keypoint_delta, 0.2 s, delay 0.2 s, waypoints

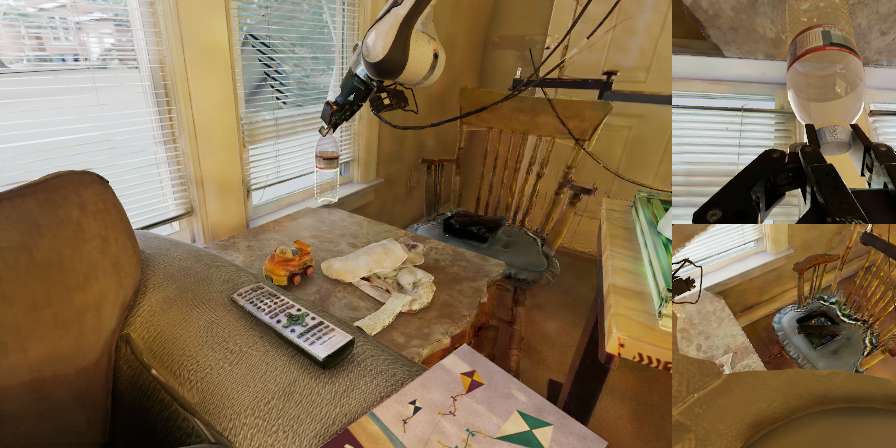R -19 160 947, -51 79 34, -57 0 -82, 28. Camera 460, 0 40 92, 100 -1 0

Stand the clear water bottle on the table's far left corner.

R450505485487502478518502525
